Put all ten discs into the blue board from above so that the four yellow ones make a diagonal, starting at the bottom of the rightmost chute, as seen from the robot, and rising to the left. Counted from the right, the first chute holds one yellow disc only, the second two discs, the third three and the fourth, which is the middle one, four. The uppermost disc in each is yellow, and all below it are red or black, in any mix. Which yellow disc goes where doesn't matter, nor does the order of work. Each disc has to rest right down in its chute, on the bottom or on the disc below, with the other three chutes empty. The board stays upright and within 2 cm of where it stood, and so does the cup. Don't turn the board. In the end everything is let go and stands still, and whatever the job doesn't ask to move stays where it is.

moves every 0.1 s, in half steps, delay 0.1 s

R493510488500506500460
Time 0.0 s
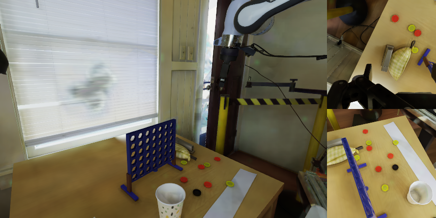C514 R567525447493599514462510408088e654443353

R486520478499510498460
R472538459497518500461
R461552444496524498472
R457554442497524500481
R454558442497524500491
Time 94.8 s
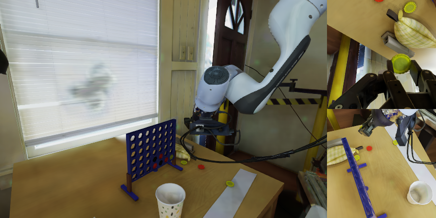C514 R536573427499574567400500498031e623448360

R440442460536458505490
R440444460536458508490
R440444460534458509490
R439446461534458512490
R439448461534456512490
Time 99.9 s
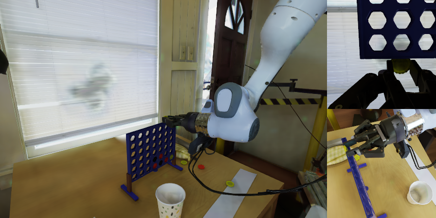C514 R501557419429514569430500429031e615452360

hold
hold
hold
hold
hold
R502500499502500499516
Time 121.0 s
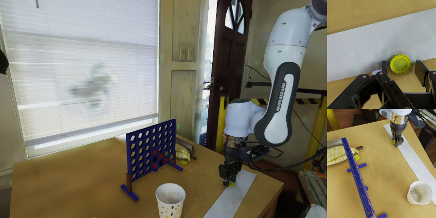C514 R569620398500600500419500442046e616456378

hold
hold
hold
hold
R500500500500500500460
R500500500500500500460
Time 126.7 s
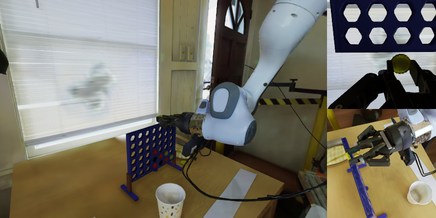C514 R495554413429512570430500429031e613453359

R503508500
R502512499
R502518499
R502518499
R502514499
R500508500
R500504500
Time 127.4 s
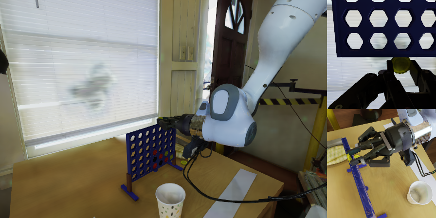C514 R495556413429513570430501429031e612453359

hold
hold
R498502501500498503516
R500500500500498503516
R499500498498498501516
R499500498498498501509
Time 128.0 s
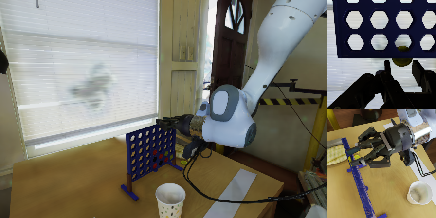C514 R495557413429512570430501429042e612453359

R499494498
R499488498
R505476494492502496500
R512464489487506490500
R527458483477512480500
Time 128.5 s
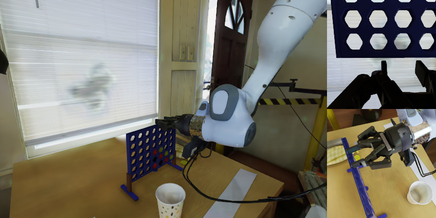C514 R495556413430513570430500429047e613453359

R541454475470516470500
R553458471464516465500
R561464467461514464500
R565476474460510463500
R570488480458508464500
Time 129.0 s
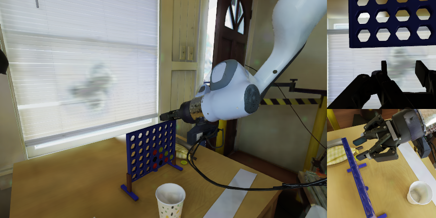C514 R501552409442540571422499438047e623448357

R573500491457504462500
R575506497455500463500
R574512502457494465500
R572514506457488465500
R566518511458480467500
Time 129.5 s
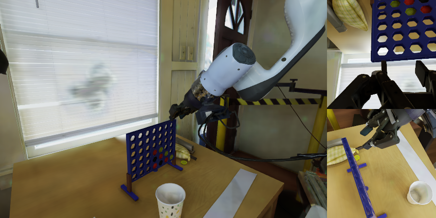C514 R512553410458570558419500442047e632445356

R556518508463476470500
R545514507472476479500
R542518509474470479500
R537522510477466480500
R530516503482470486500
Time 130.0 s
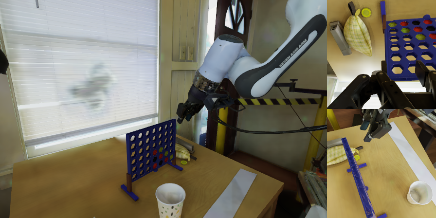C514 R520558413468587537426501433047e634445357

R526522508484464485500
R524532512484458482500
R523540518484452479500
R518544524484448479500
R509544528488444481500
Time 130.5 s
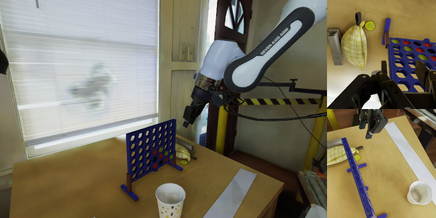C514 R526563417472594520443500418047e633445359

R503542530491442484500
R499544533494442485500
R499544536495442486500
R497544537497442490500
R495544536497440492500
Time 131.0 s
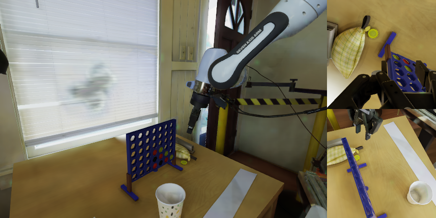C514 R528572422478597507475501403047e625448364

R493546535498440494500
R491546532496440495500
R490546530498440497500
R487546530496440498500
R487546530497440500500
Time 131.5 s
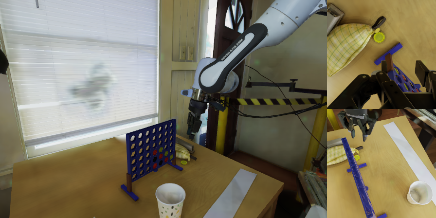C514 R530582429482598499512501401047e618452370

R486546528497440502500
R485546526497440502500
R484548525497440502500
R483550520495442504500
R482550519496442505500
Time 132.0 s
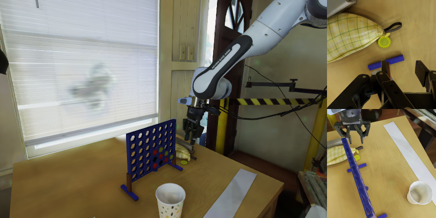C514 R530592434485599492547500412047e613458378

R480552513495440506500
R480552510495440506500
R478554507496450505500
R478554507495460504500
R478554507497474502500
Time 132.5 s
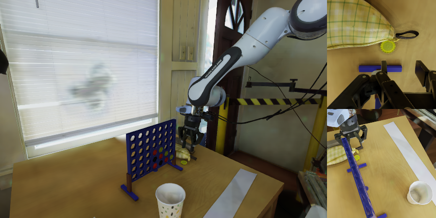C514 R529602435487598485573499432047e609465386

R480550507498484501500
R483536508500490503500
R484530509501492502500
R486524511502494503500
R486520511502496503500
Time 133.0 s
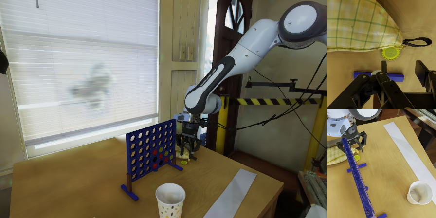C514 R527611435489598482578498438047e605471391

R486516511502496503500
R486516511504496505500
R486516511504496505500
R487514510504496505500
R489512508502496503500
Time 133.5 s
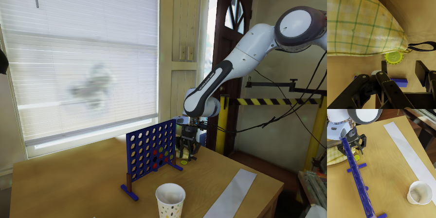C514 R526615435488598482578498438047e604474393

R489510508
R489504508504496502500
R490502510504496502500
R490498510504496502500
R489498508
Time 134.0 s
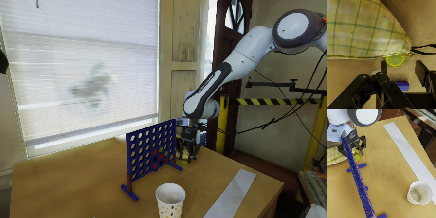C514 R526617435489598482578498438047e603475393

R490498507
R492498506
R492498506
R495500504
hold
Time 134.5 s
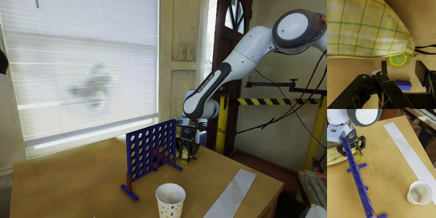C514 R525617436488598483579499439047e603475393

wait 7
R501504502
R501510502
R502514503
R501518502
R500520500
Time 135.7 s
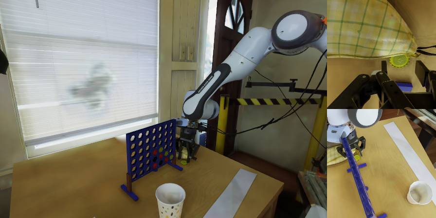C514 R525618436488598483579499439047e602476394

R500514500
R498508501
hold
hold
hold
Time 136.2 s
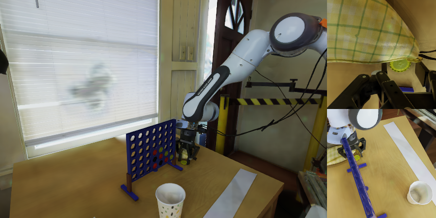C514 R525620436488598483579499439047e602477394

hold
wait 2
R502502499500500500460
R502504499500500500460
R502504499500500500460
R500502500500500500466
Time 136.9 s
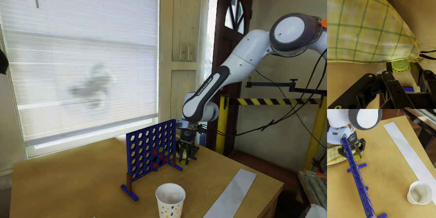C514 R525620436488598483579499439032e602477394

R500498500500500500470
R500492500500500500470
R500484500500500500470
R500476500
R500464500
R502452499
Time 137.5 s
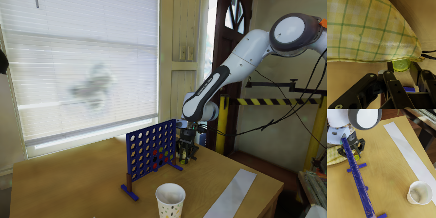C514 R524619437488598484580500440031e602477394

R505438496499510498490
R505428494499518498490
R508420491498534497490
R513416488496548495490
R518416481498556494490
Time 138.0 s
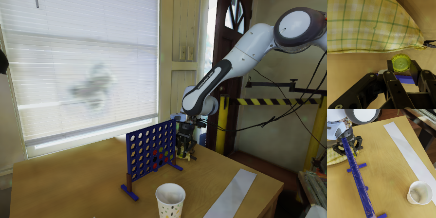C514 R522611439485598487575502434031e604473392

R522416476498560494490
R522418466496562495490
R521420462496564495490
R522424456496564498490
R521426454496564498490
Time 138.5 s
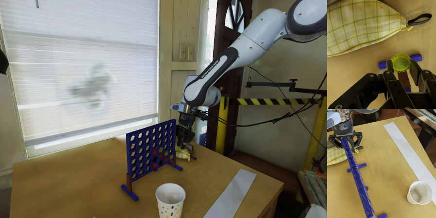C514 R521599438483598492549501413031e607466385

R521430452496566501490
R521430452497566502490
R520432450498566504490
R522434449498564504490
R521434447498564507490
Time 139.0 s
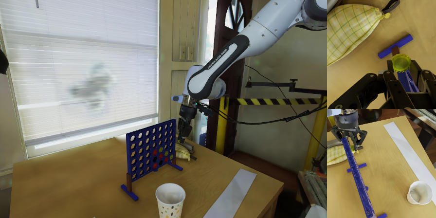C514 R520587432481598498514500401031e611458376

R522436449499564508490
R523436450500564510490
R523438450502562509490
R521438452504562512490
R520440450504560515490
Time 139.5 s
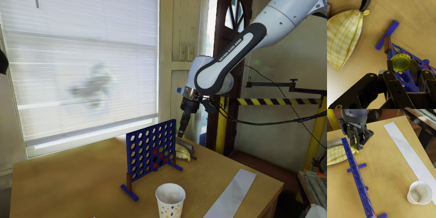C514 R518577424476597506478501403031e617452368

R517440450506560518490
R519442448506558521490
R516444451510556523490
R515446449512556526490
R514452455512548526490
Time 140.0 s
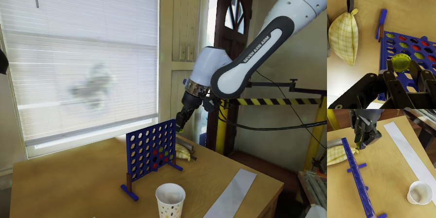C514 R515567417469593522447503415031e624448362

R514462462510538523490
R512462466511536524490
R514470475507528520490
R508468474511528522490
R509474478509522518490
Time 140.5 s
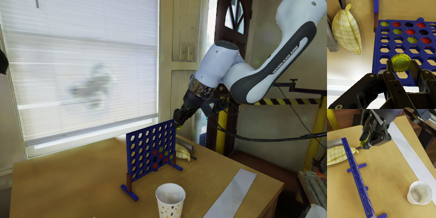C514 R513561411463585538432503427031e629446359

R501468474517526522490
R491462474525526526490
R480454473534526532490
R465450473540522537490
R456448475541518539490
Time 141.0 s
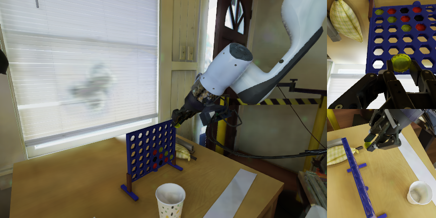C514 R510557406457572554424503435031e630446357

R448452481541510542490
R445460486541506542490
R439470498540500540490
R435480506539496539490
R435490516539492539490
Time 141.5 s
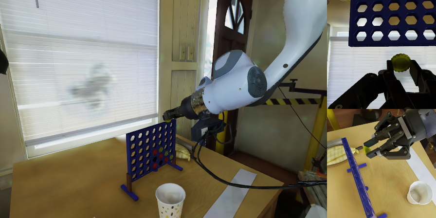C514 R501549402444542571422502437031e626447353

R438498521535492537490
R453502517524494529490
R462510516520492527490
R471510511519490526490
R478512511519490526490e449526495
